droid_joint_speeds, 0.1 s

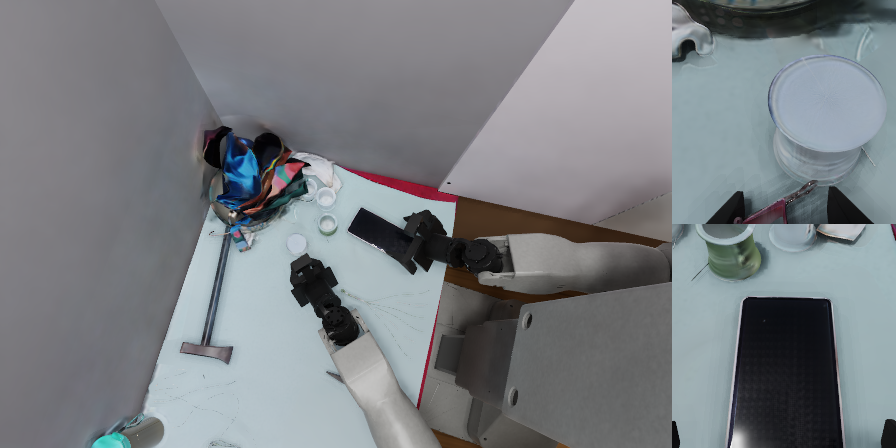R joints 38 -8 11 128 -19 -34 -31, 352 -199 76, 76 -16 -63, -21 -98 0, 89. L joints 11 20 -46 -90 23 27 -3, 559 -76 21, 65 -54 -54, -64 -77 -1, 38. Camera 428 52 966, 8 -25 -96, -95 -30 0

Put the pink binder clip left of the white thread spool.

[0.00, 0.00, 0.00, 0.00, 0.00, 0.00, 0.00, 0.00, -0.02, 0.05, 0.05, -0.16, 0.03, 0.11, -0.02, 1.00]
